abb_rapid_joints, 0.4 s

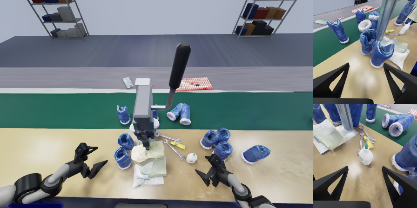R joints -51 67 -108 -63 73 -48 -33, 345 -379 71, 58 58 -58, 71 -70 0, 88. L joints -25 83 -66 -134 44 0 8, 357 122 146, 62 -56 -55, -67 -74 0, 89. Camera 172 -161 739, 65 3 -76, 2 -100 -2
T_ROB_R: MoveAbsJ [-51.1,67.3,-108.4,-63.4,72.6,-47.7,-32.7], vmax, fine, tool0;
T_ROB_R: g_MoveTo 88.4;
T_ROB_L: MoveAbsJ [-25.3,82.7,-66.2,-133.6,44.3,0.3,8.4], vmax, fine, tool0;
T_ROB_L: g_MoveTo 89.1;

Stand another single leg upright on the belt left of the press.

T_ROB_R: g_MoveTo 90.0;
T_ROB_L: MoveAbsJ [-24.0,82.7,-69.3,-136.9,40.4,1.1,11.2], vmax, fine, tool0;
T_ROB_L: g_MoveTo 89.9;
